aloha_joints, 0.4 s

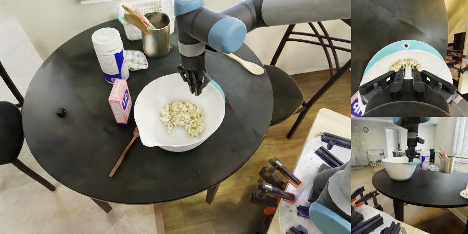R joints -196 -74 106 -113 -92 80, 526 -21 153, -15 1 -99, -98 11 15, 15. Camera 273 446 732, 34 -47 -82, -81 -58 0
[-3.424, -1.295, 1.852, -1.977, -1.601, 1.397, 0.18]

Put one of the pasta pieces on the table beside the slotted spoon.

[-3.473, -1.358, 1.792, -1.852, -1.572, 1.329, 0.18]
